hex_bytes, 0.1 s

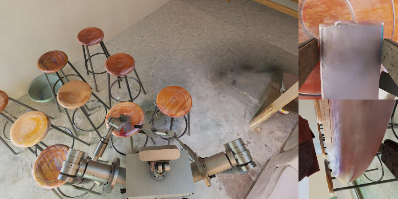R -100 1381 569, -88 38 29, 36 92 -12, 78. L -189 1321 614, 24 89 39, 95 -30 10, 67. Camera 2144, 0 85 53, 100 0 0

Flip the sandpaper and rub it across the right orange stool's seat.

8107E17938137ED7E701383C8437B76867D878146F
